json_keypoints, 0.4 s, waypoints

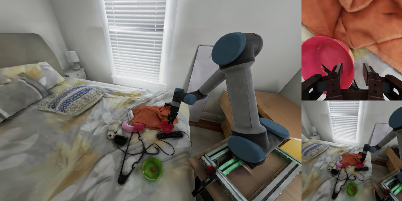R 438 221 36, -25 30 -92, 29 -88 -37, 36. Camera -61 661 696, 75 -35 -57, -41 -91 3
{"arm": {"points": [468.5, 184.8, 146.0, 430.3, 245.7, 46.0, 446.6, 196.3, 25.3]}}

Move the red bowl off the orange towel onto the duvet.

{"arm": {"points": [464.2, 189.6, 131.8, 425.7, 250.5, 31.9, 442.0, 201.0, 11.2]}}
